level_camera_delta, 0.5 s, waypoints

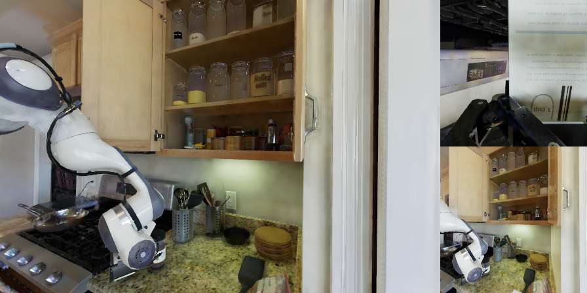R -394 361 723, -58 24 78, -80 0 -60, 64. Camera 530, 0 0 100, 100 -1 0

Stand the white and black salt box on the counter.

R518529481497499499462
